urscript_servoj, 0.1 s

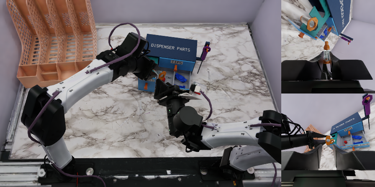R joints 66 77 25 64 63 28, 263 -66 213, 100 4 8, 8 -78 -62, 41. L joints -41 98 83 -31 3 -88, 335 -36 195, 50 -49 -72, 51 -50 70, 21. Camera -178 32 917, 50 -1 -87, -2 -100 1
servoj([1.1465, 1.3475, 0.4340, 1.1138, 1.0964, 0.4853]) # right
rq_move(140) # right
servoj([-0.7231, 1.7185, 1.4558, -0.5339, 0.0602, -1.5285]) # left
rq_move(197) # left

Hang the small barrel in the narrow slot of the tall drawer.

rq_move(139) # right
servoj([-0.7230, 1.7037, 1.4535, -0.5330, 0.0612, -1.5262]) # left
rq_move(254) # left
